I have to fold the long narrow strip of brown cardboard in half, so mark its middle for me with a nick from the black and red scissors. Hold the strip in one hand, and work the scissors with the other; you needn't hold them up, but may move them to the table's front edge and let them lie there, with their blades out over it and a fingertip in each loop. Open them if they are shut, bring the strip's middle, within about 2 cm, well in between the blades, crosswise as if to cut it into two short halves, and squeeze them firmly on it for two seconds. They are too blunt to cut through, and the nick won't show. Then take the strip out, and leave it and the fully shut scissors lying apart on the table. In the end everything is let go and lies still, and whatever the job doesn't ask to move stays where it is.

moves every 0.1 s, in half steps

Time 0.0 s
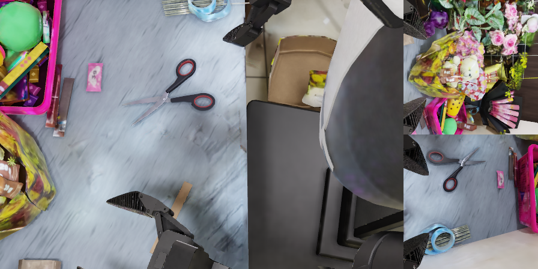C573 R510716373446584502506501600092e618660363 L457681270411528535537501593093e597654224

L506512511491508494475
L512524520482514489475
L506536552476522480480e425524437
L503554579472526471492e375552447
L489552602470532471500
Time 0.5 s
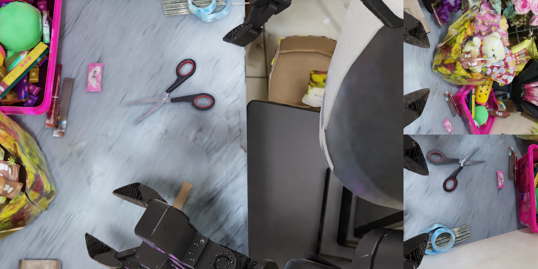C573 R510716373446584502506501600092e618660363 L460694281425553540552510585068e580660216

L482556616472532473500
L480554614469534479500
L485556609468536482500
L491550587467538486500
L499546569466540490500
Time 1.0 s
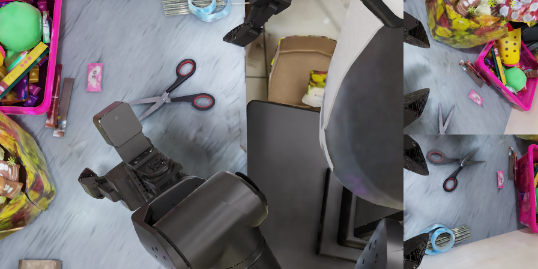C573 R510716373446584502506501600092e618660363 L458709306450577540578519560068e537669224

L506538542468538494500
L514532528470536494500
L519528504467536496500e361418478
L521526492461542498500e362406490
L528522474459542498500e376400504
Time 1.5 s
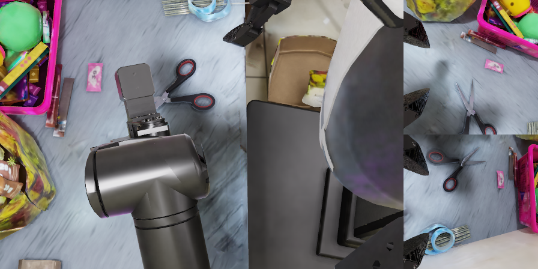C573 R510716373446584502506501600092e618660363 L466717311469590531594524523068e505653224

L536518466461540498500
L544516457460540496500
L556514452460540494500
L557512448460538494500
L561510447460536492500
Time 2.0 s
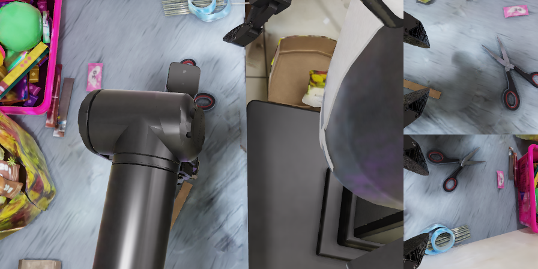C573 R510716373446584502506501600092e618660363 L482721300484598507597517482068e486632233

L558512454459534490500e450426589
L552514463459532490500e464436605
L533516479468526492500
L519516494476520494500
L506508497487510498500
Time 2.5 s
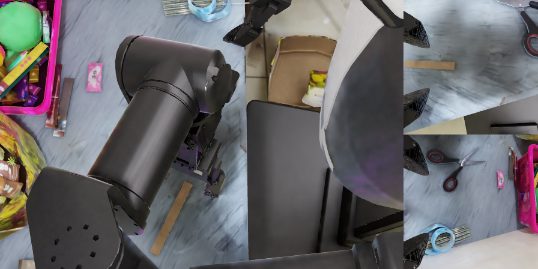C573 R510716373446584502506501600092e618660363 L493725294492598482591500458068e479622253

Le496482521
L496500499e496482509
L494498499
hold
hold
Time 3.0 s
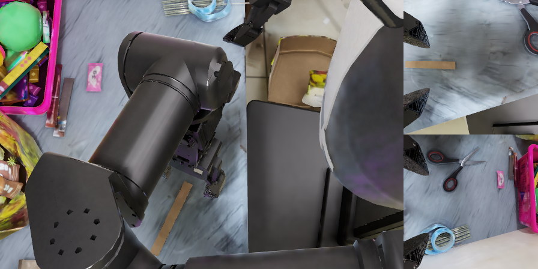C573 R510716373446584502506501600092e618660363 L493725294491598481591500458068e479620255

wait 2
L497532507
L496564513
L502572502498502498500
L503564493e505506526
L500546490e502498520
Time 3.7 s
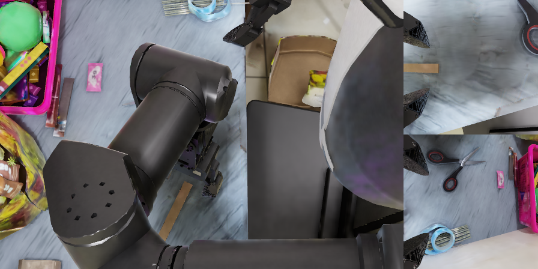C573 R510716373446584502506501600092e618660363 L492739296491598482590500457068e480623259

L493530487
L496514493
L502504498
hold
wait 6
L500502498500500500494
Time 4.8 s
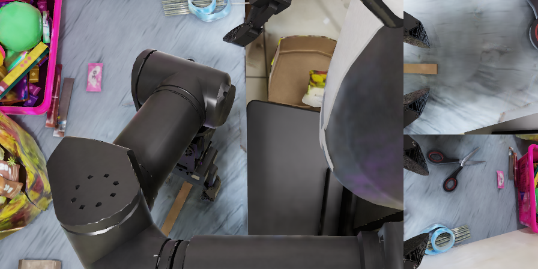C573 R510716373446584502506501600092e618660363 L492741295491598481590500457068e480623261

L501502496500500500494
L501500496500500500488
L500500498500500500488
L500500498500500500488
L498500498500500500488
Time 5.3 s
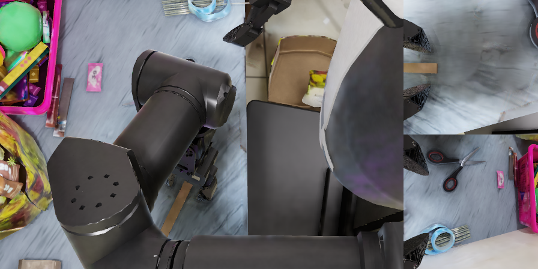C573 R510716373446584502506501600092e618660363 L492742295491598481590500457051e480623261

L498500498500500500488
L498500498500500500488
L500500500500500500488
L502500498500500500488
L502500498500500500488
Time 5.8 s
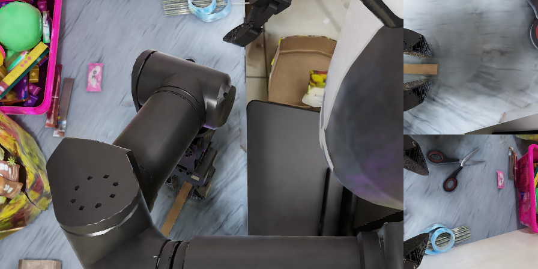C573 R510716373446584502506501600092e618660363 L491741295490598482590501456033e480623260

L502500498500500498488
L502502500500500498488
L502502498500500500488
L504502497500500500488
L506502497500500498489
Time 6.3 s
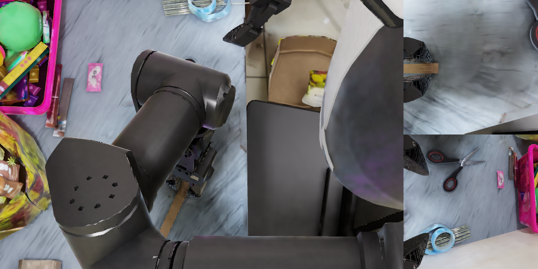C573 R510716373446584502506501600092e618660363 L491741295490598482590501456017e480623260

L504502497500498498490
L504502497500498498494
L504502497500500498494
L504502499500500500494
L504502499500500500504
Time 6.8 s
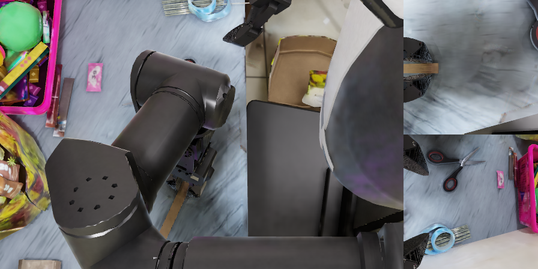C573 R510716373446584502506501600092e618660363 L491741295490598482590501457017e480623260

L504502499
L504502499
L504502497
R500508488501490504478 L513476502503496495490
R501518475502480508478 L523448504509494492490
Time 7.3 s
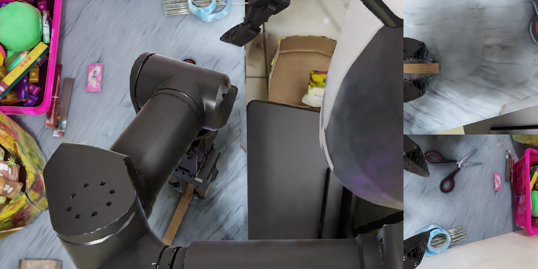C573 R508715372443582500501500600083e621658366 L494739294494598482591498458017e480622257

R521538463506472511482 L528428519518490490490
R531546459511466516492 L538424527526484485490
R543560451518464509500e544430581 L545432534529482480490e490460429
R541564447524462506500e512458581 L546438538529482480490e497464433
R509548443517468491500 L548448539527484480490
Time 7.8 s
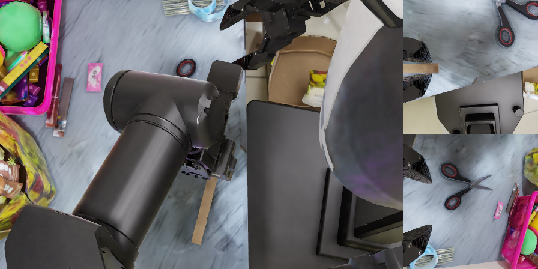C573 R513727361437577494472485595070e628646382 L507722301511599505595490471017e478615241

R490540449511476473500 L552458545528484478490
R439494459497484476500 L555470552528484478490
R427480470487492474500 L556480554528484478490
R428476477489494484500 L559492560528486478490
R441482479490492490500 L557500564529486480490e528558464
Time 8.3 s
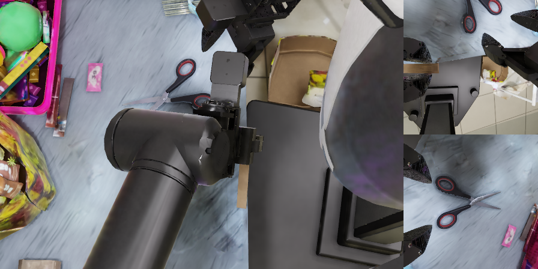C573 R504729353459589483459498591070e603664386 L522717316528590532595478480017e482621229

R473496487495494493500 L556512568529484482490e533570471
R484496499 L557522572529484482490
L550532570528484488490
L545540564526484495490
L541542551522484500490
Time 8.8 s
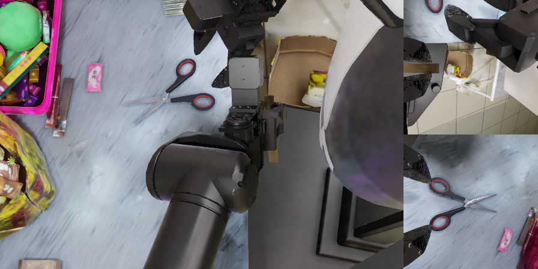C573 R502728352460590481457500590070e597666387 L533724334528576559596474487017e491638224

L536538546523482504490e553568490
L530532537522482508490e556562485
L528528527520482508490
L520520520519482513490
L521520512517482513490
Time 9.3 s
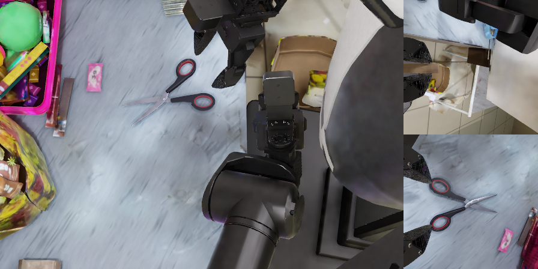C573 R502728352460590481457500590070e597666387 L538730344509563577599486500017e504651222

L520514510518482511490
L520512506516482511490
L519508504517482513490
L520502506519482513490
L519502504516482511490
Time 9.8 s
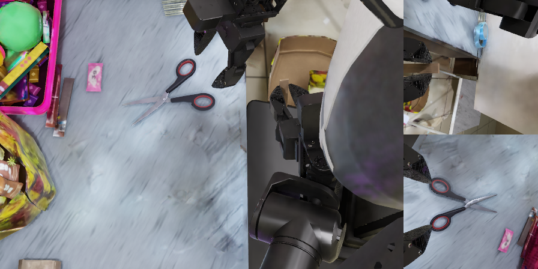C573 R502728352460590481457500590070e597666387 L541731345487549586599497516017e516660220

L519500502516482511490
L519494504518484511490
L521496504518484509490
L522494506520484508490e562530512
L524492508522484508490e565530518
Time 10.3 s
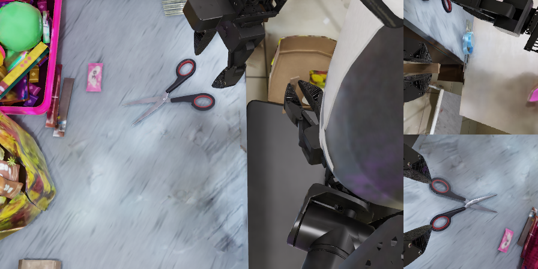C573 R502728352460590481457500590070e597666387 L546728346470531590595502531016e529667222

L521494512519484504490
L522494518519488502490
L511496514513494502490
L503502506
L494500503
